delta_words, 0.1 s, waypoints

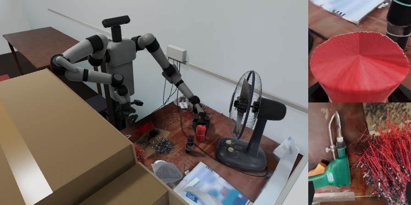R -155 763 922, 1 100 -4, 66 -4 -75, 89. L 287 888 954, -16 36 -92, -99 1 17, 56. Camera 942, 0 56 83, 100 0 0

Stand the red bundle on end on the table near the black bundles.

L left 2 up 3 near 3 tipnear 1 close 40
